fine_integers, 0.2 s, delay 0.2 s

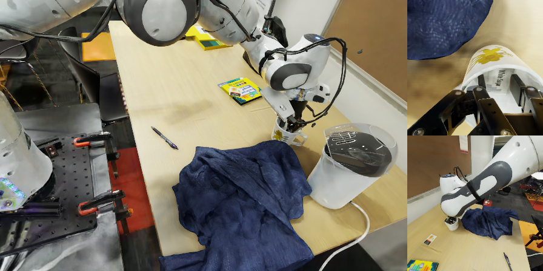R 801 -4 67, 15 -1 -99, -1 100 -1, 35. Camera 222 -447 653, 34 60 -72, 92 -37 13
80104,-382,6723,-98,29920,-195,3539

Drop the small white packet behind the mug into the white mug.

80651,-104,6333,-78,29704,49,5039
